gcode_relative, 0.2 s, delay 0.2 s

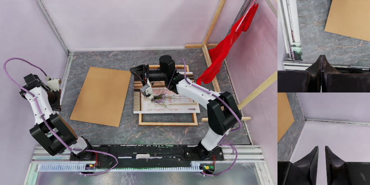R 354 65 265, 5 99 -16, 5 16 99, 14. L 208 460 144, 27 2 -96, 6 -100 0, 0. Camera -163 10 952, 50 3 -87, 0 -100 -3

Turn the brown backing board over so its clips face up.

T1 G91 G1 X2.3 Y5.0 Z-23.5 A-4.9 B0.3 C-1.0 S22.5
T2 G91 G1 X4.0 Y-5.4 Z-22.6 A0.3 B2.5 C1.9 S0.0
